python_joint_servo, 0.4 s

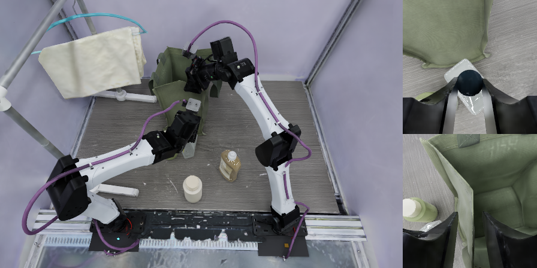R joints 30 126 142 -51 -36 -22, 439 47 296, 28 84 -47, 95 -32 -2, 34. L joints -51 84 63 -13 -32 -15, 322 42 187, 85 -20 -49, -28 -96 -9, 33. Camera -146 -9 909, 52 0 -86, 2 -100 0
right.servo_j([0.517, 2.200, 2.470, -0.892, -0.631, -0.388])
right.gripper.move(0.034)
left.servo_j([-0.898, 1.474, 1.093, -0.226, -0.564, -0.253])
left.gripper.move(0.033)

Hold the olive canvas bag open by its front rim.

right.servo_j([0.517, 2.200, 2.470, -0.893, -0.631, -0.388])
left.servo_j([-0.910, 1.392, 1.303, -0.396, -0.577, -0.266])
left.gripper.move(0.000)
